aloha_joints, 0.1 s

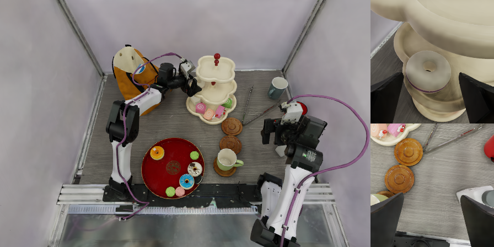R joints -26 36 56 -59 -25 -20, 188 -322 250, 82 9 -57, 12 -99 1, 84. L joints -24 123 93 12 36 11, 510 -22 177, 47 -85 -26, -88 -48 0, 84. Camera -185 -6 963, 50 4 -86, 1 -100 -4
[-0.421, 2.139, 1.618, 0.203, 0.622, 0.194, 0.97, -0.447, 0.633, 0.982, -1.026, -0.444, -0.342, 0.97]

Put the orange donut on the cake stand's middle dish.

[-0.371, 2.015, 1.560, 0.100, 0.677, 0.224, 0.97, -0.050, 0.567, 0.895, -0.925, -0.109, -0.073, 0.97]
